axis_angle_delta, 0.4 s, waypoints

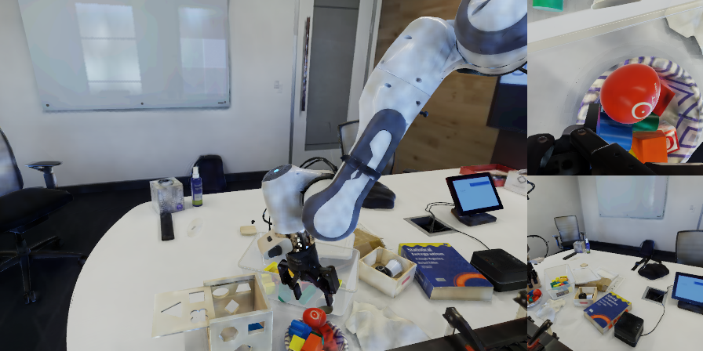R 393 306 117, -10 -28 -95, -74 -62 26, 80. Camera -152 610 667, 89 -28 -35, -29 -96 2

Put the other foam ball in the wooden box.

position: 0.1 -0.2 -5.0; rotation: 0.75 -0.35 -0.57 2.0; gripper: 7.9
